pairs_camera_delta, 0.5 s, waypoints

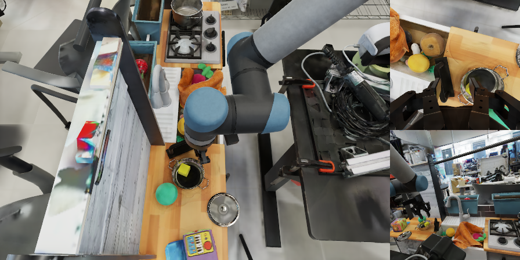R 7 43 711, -4 28 96, 24 93 -27, 45. Camera 886, 0 -44 -90

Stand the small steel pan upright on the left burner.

position x=-18 y=+111 z=-34 rotation rx=+0.2 ry=+0.1 rz=+0.1 grip=+1
